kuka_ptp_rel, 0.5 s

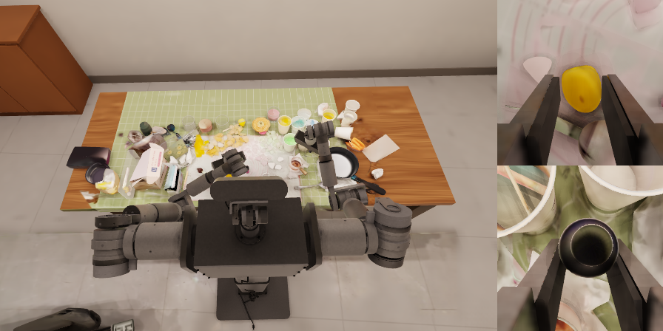R joints 136 -87 -102 -84 -5 113 41, 544 -320 100, 30 -23 -92, -59 -81 1, 19. L joints -112 -106 155 -97 8 120 -83, 450 110 100, 32 14 -94, 38 -92 -1, 21. Camera -170 -6 1255, 48 1 -88, -2 -100 -2

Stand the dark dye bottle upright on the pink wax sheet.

R: PTP_REL {A1 0.28, A2 -0.08, A3 0.01, A4 -0.56, A5 -0.07, A6 0.85, A7 -0.10}
R: GRIP(14.4)
L: PTP_REL {A1 -0.16, A2 -0.02, A3 -0.09, A4 -0.18, A5 -0.14, A6 0.21, A7 0.05}
L: GRIP(20.8)
